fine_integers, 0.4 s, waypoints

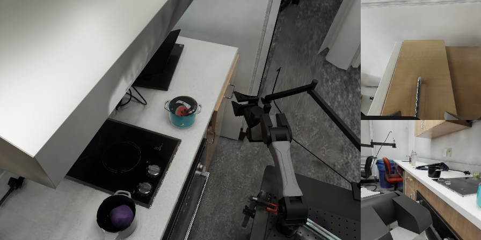R 479 -471 -121, 73 -68 6, 4 -4 -100, 70. Camera 68 515 883, 40 -52 -75, -79 -61 0
47913,-47059,-12131,-7307,16792,-17769,6954

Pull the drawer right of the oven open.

49551,-48019,-11602,-7238,16691,-17825,4583
